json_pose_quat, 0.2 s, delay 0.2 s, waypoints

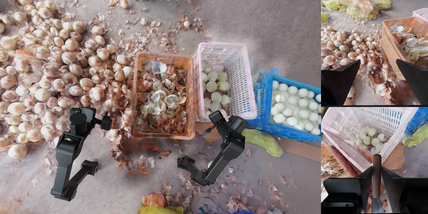R 254 -438 361, 49 -25 -84, -76 -60 -26, 16. L 317 202 380, 73 -24 -64, -30 -95 1, 86. Camera 171 6 1181, 20 -14 -97, -2 -99 14
{"right": {"position": [0.254, -0.438, 0.361], "rotation": [0.001, -0.848, 0.446, -0.286], "gripper": 0.016}, "left": {"position": [0.317, 0.202, 0.380], "rotation": [0.068, 0.896, -0.138, 0.417], "gripper": 0.086}}

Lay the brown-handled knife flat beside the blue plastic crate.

{"right": {"position": [0.214, -0.481, 0.367], "rotation": [0.003, -0.738, 0.606, -0.295], "gripper": 0.000}, "left": {"position": [0.318, 0.202, 0.380], "rotation": [0.067, 0.896, -0.136, 0.416]}}
